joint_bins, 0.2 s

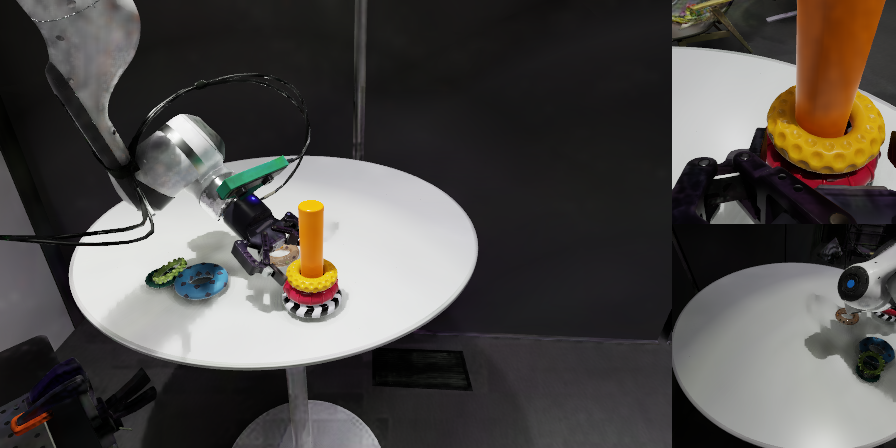R joints 18 32 2 -118 -68 109 -30, 552 -17 66, 17 -87 -46, -98 -19 1, 88. Camera 186 -479 482, 61 63 -49, 72 -70 -1

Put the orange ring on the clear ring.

126 128 126 127 126 130 128 255
